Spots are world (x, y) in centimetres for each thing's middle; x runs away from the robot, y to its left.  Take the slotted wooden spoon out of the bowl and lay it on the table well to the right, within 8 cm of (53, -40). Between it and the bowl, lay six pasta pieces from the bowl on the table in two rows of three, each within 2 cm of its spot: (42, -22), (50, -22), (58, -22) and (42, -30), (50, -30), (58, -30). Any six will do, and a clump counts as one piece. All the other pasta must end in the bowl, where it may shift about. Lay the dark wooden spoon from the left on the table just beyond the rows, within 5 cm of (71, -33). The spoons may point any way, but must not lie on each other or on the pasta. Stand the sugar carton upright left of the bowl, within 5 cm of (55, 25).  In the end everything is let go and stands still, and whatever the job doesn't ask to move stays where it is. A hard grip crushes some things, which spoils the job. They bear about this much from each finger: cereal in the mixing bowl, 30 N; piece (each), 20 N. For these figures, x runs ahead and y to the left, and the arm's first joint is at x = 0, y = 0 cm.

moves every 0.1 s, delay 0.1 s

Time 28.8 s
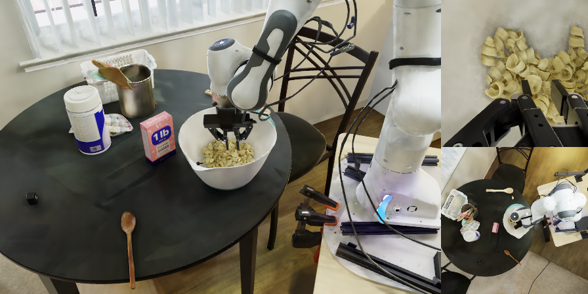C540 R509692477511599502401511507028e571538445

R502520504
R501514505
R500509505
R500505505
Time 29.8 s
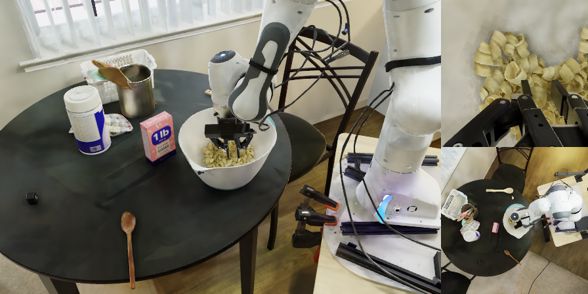C540 R510700478511599502401510508028e565542448

hold
hold
R501500499500500500489
R501500499500500500489
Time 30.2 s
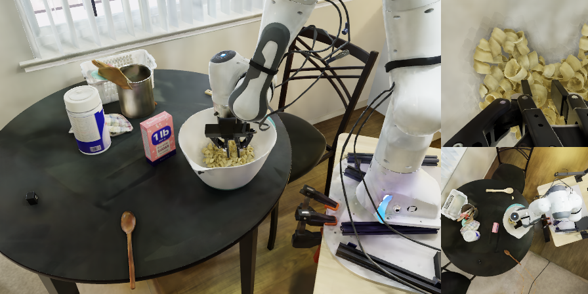C540 R510700478510599503401510508027e565542447

R501500499500500499491
R502501499
R503496497
R505491496
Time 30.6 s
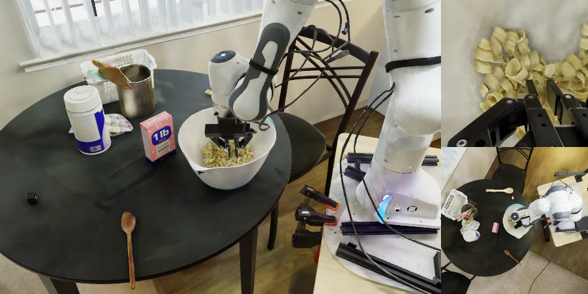C540 R510700478510599503401510508018e565542447

R507483494
R508476493
R507465493
R506456493
R500456496
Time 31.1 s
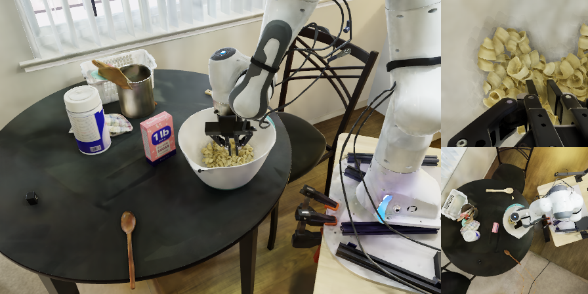C540 R510696478511599503401510508018e567540446

R495459498
R497470497
R498480496
R500487494
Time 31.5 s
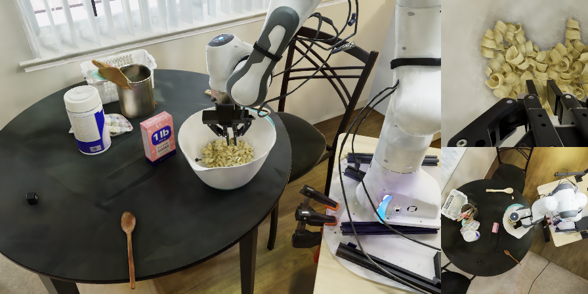C540 R508688479510599504401510508018e573536443

R501491494
R501491494
R501491494
R500492494
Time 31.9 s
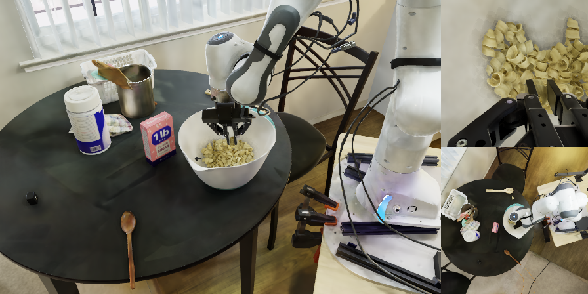C540 R509687479511599504401511508018e574536443

R499493495
R500496497
hold
hold
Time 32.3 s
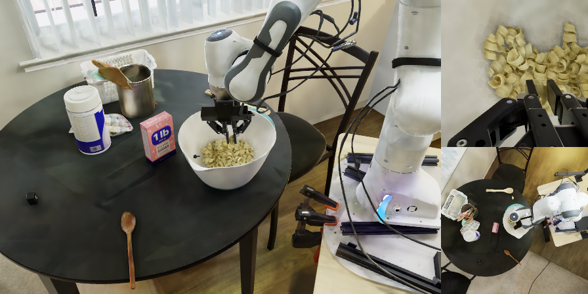C540 R508685477511599503401511508018e575535442

R501502501
R501502501
R501502501
R501502501
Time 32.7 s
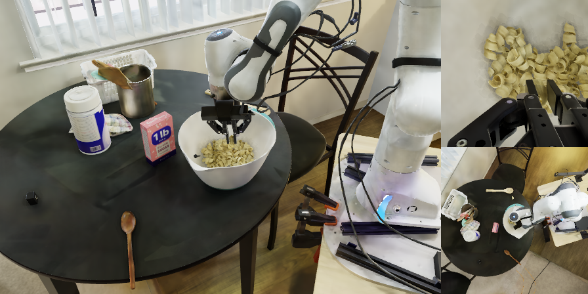C540 R508685477511599503401511508018e575535442

R501502501
R501502501
R501502501
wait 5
R499487501500499501500
R499473501499498501500
R500451510498496501500
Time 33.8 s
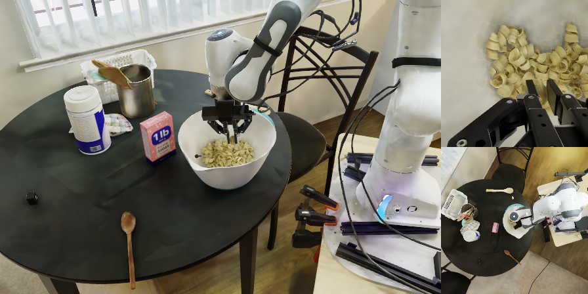C540 R509685478512599503401511507018e575535442

R502432518497495500500
R504430537497494500500
R506437552497494500500
R508458566497494500500
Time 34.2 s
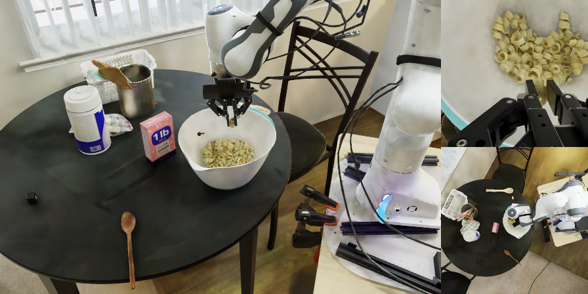C540 R508672482511599501401511502018e583531440

R508476575496494499500
R506494578496494499500
R503505581496494498500
R501523577496494498500
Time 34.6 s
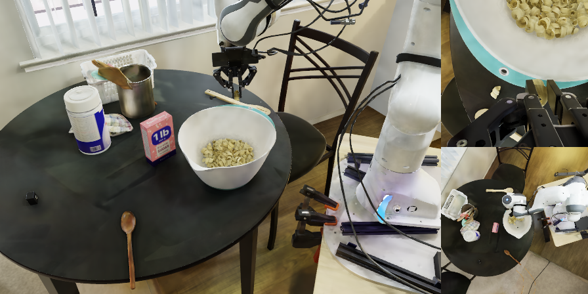C540 R512660506509600499401509495018e585531444

R499537573495494497500
R497556560495494497500
R495569550495493497500
R493576538496494498500
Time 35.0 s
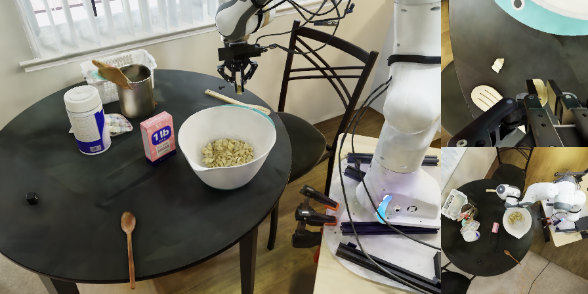C540 R515670526510599495401510489018e576539455

R491578531498494499500
R490569524499495500500
R490559519499496500500
R490545515
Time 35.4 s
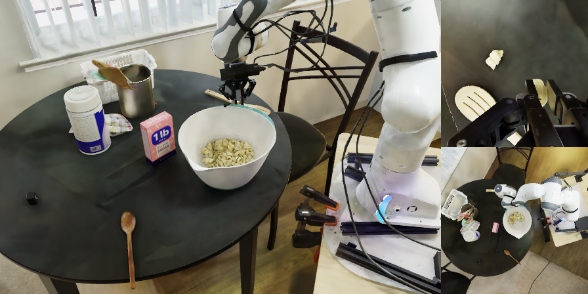C540 R516692533513599492402511483018e566551466

R491534512
R492526509
R493523507
R493515506
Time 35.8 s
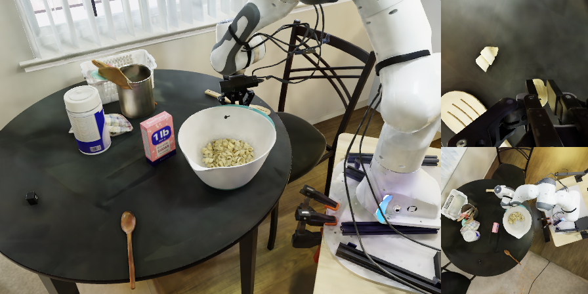C540 R516703535513599491402512481018e561558471

R493509505
R493504505
R493501505
R493501504501500501516
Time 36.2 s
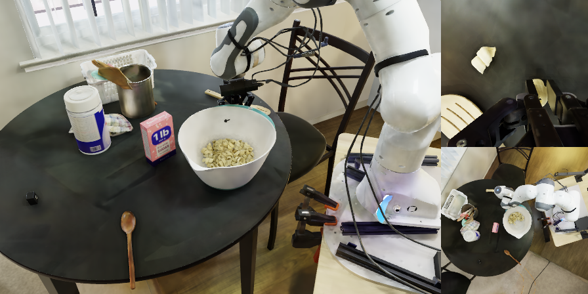C540 R516706535513599491403512481018e560560472

R494501504501500501516
R495501503501500501515
R497502502500500501506
R498502501
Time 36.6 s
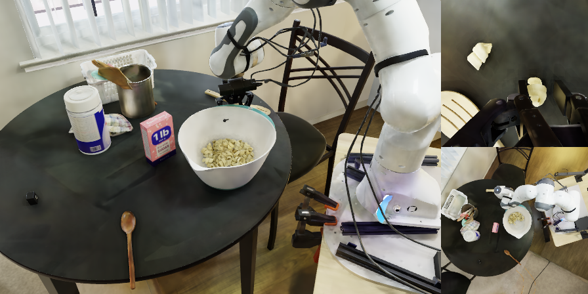C540 R514706536513599492402511481034e560561472

hold
hold
hold
hold
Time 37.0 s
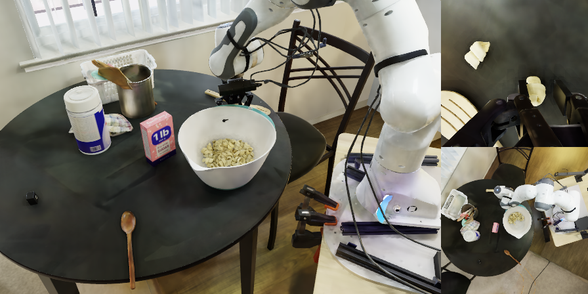C540 R514706536512599491402510481034e560561472

hold
R502484497
R502470495
R503447489501499499500
R505427481501497498500
R508413473501496496494
R512406468502495495494
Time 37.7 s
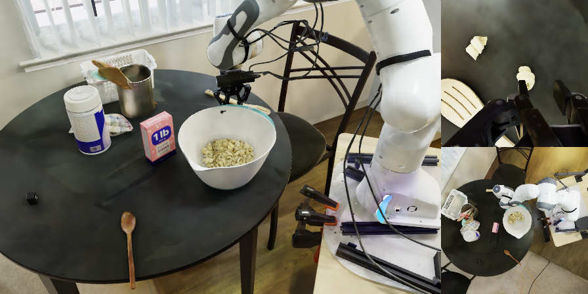C540 R511695536510599492402508480034e563555469

R515409457503495494494
R516416448504495493500
R517436431504496493500
R516454419505496493500
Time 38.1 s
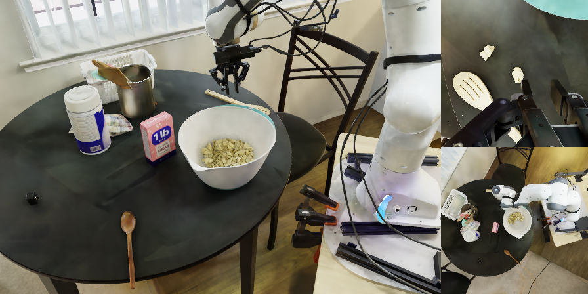C540 R509670527512599495404511473027e572542457

R517475411505497493500
R517489407505497493500
R516506410505497494500
R515518415505497495500
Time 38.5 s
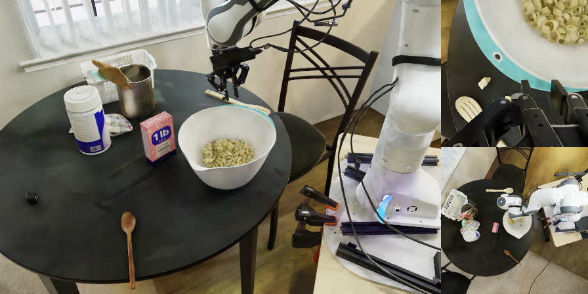C540 R508663502517598498406516468027e579534445

R514532426506497496500
R513542435506497497500
R514546452506498497500
R513546466505499498500
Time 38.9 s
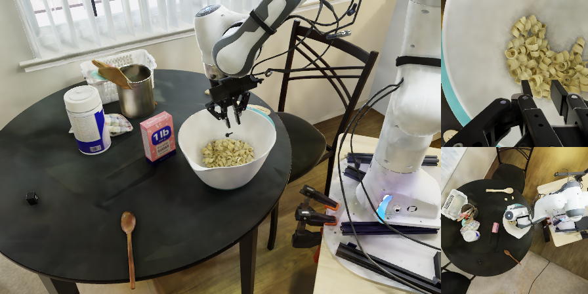C540 R509672478521598500409519464027e580532440

R513541483505500498500
R512535494504501498500
R509522500504501499500
R507511501503501499500
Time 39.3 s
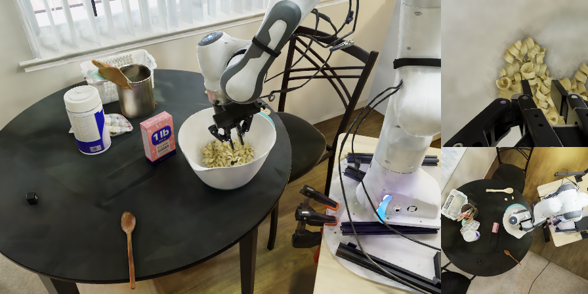C540 R512684471522598502409521463027e575535440

R506503502504501499500
R505500503504501499500
R505499503504501499500
R505499503503501500500
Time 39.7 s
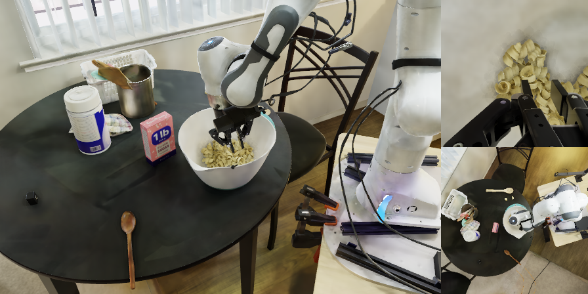C540 R512686471522598502409521464027e573536441

R505499502
R504499500
R504498499
R502498499
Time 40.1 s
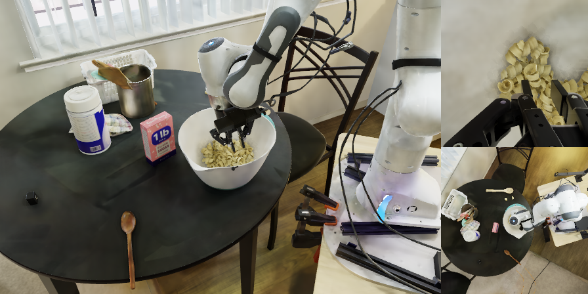C540 R513687472522597504409522465027e573535441

R501497499
R501497500
R501497500
hold
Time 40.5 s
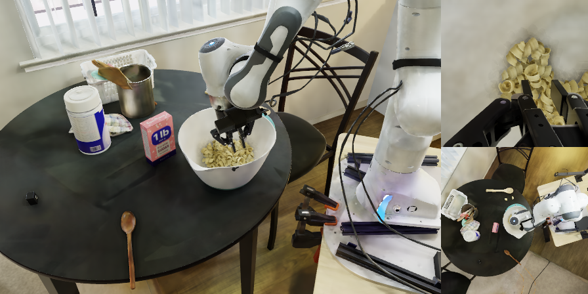C540 R513686472522597505409522465027e574535440

hold
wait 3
R501512501
R503522502
R504531502
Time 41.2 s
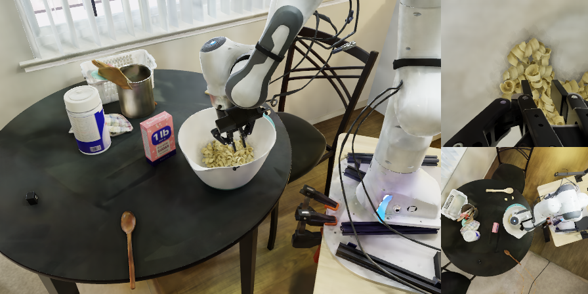C540 R514686472522597505409522465027e574535440

R505536503
R504536503
R503533504
R501526503
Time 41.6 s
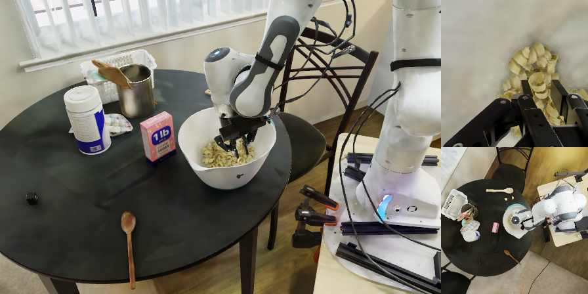C540 R516694472522598504409522464027e570538442

R500520503
R498515503
R497512503
R497510503
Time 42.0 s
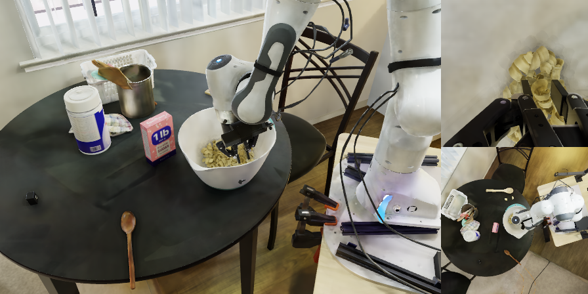C540 R517698472522598504409522464027e567540443

R497509503
R496508503
R496507503
R496507503
R496506503
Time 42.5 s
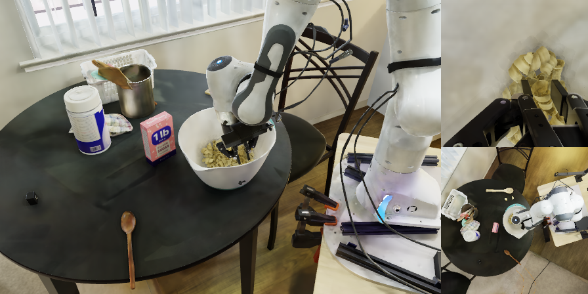C540 R517699472522598504409522464027e566540444

R497505502
R497503502
R499501501500500499490
R499500500500500499490
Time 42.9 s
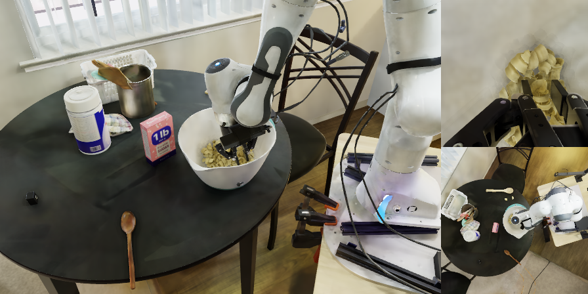C540 R516701473522597504409522465027e564541444

R500500500500500499492
hold
R503495498
R504490496
R505483495
R505475494
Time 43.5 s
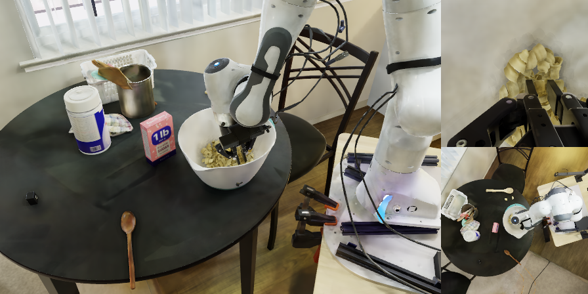C540 R516701473522597505409522465018e564541444

R503465493
R500457493
R495458495
R490461497
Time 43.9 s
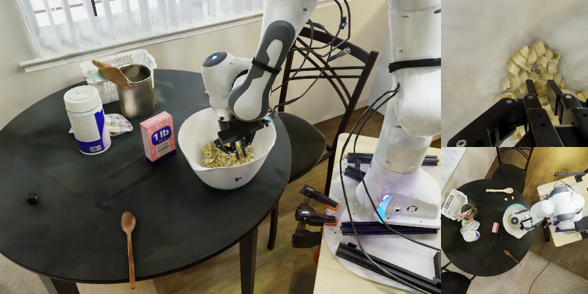C540 R515696473523597505409523465018e567539443

R493472496
R497482494
R502490492
R503493491
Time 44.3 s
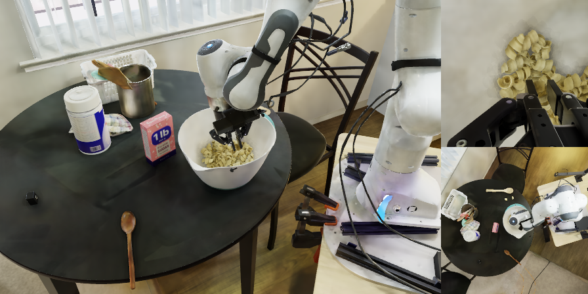C540 R512688474522597507409523465018e571536441

R504493491
R503493492
R502494494
R503496497
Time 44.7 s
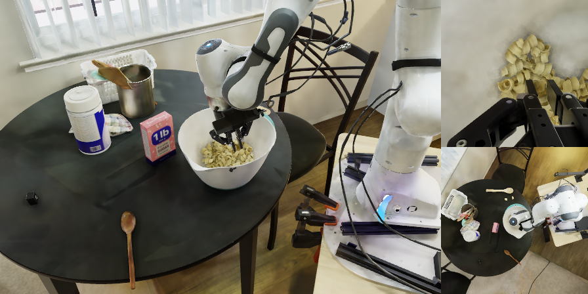C540 R512687473523597505409524466018e572536440

R503498498
R503500499
R502501500
hold
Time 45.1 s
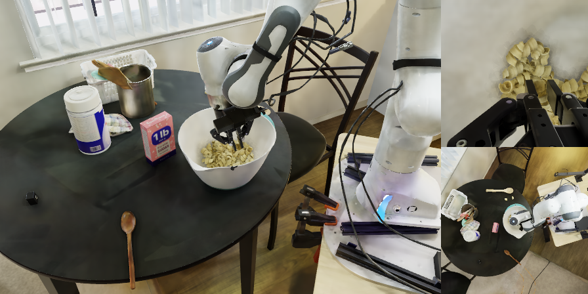C540 R513686472523597504409523465018e573535440

hold
hold
R499501502
R499501502
R499501502
R499501502
R499501502
R499501502
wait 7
R497488507499497501500
R494476514498495502500
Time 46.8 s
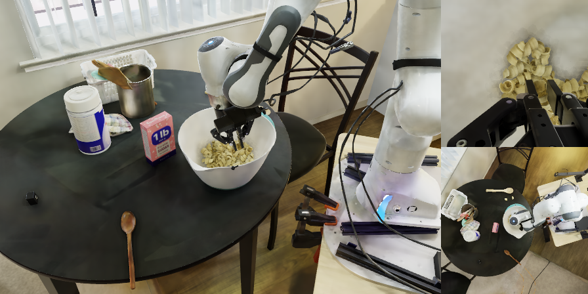C540 R513686472523597504409523465018e574535440

R489455526496491504500
R487437534494488505500
R485430544492485505500
R483429549492483505500
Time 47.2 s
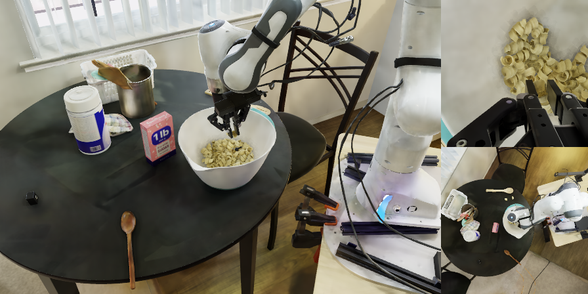C540 R509676480517598503412517455018e578533440

R479443557491482505500
R475458563491482504500
R471480569490482504500
R468498573490482503500
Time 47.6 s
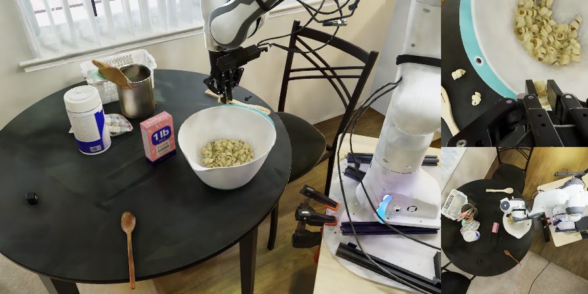C540 R503658498509600498421506439018e583532442

R467525569490481503500
R467545563489480503500
R472567547489480503500
R477580533489480504500
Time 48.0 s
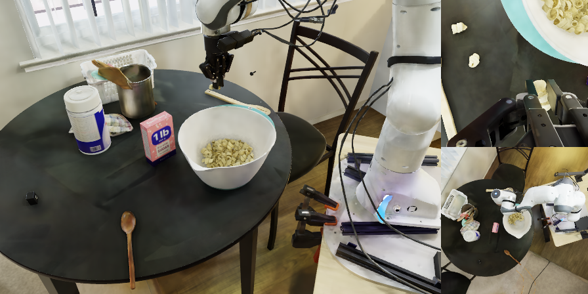C540 R497659516504600492432497427018e575538451

R480586521490482504500
R481585515491483505500
R482575511492486505500
R483564508493488505500
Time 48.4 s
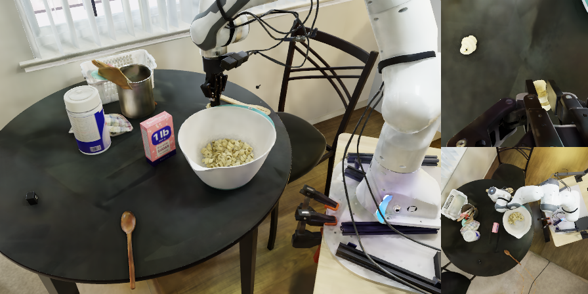C540 R495686525503598482449486415018e563553466

R485549505495492504500
R486538503497495503500
R487529500498497502500
R488525497
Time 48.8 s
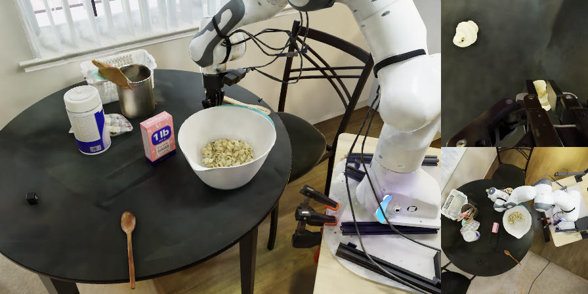C540 R493701527502597478457481412018e558564473

R489517497
R491511497
R492506498
R493504499
